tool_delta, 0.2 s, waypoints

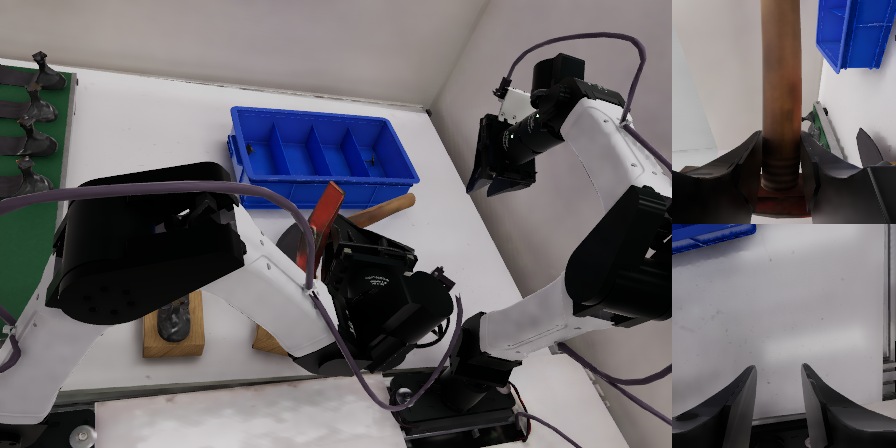R 414 510 667, -5 88 48, 100 0 10, 36. L 163 507 491, -5 8 100, 2 100 -8, 27. Camera 715, 22 69 69, 95 -30 0

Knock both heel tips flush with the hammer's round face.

R500500500500500500501 L505542505498501508473
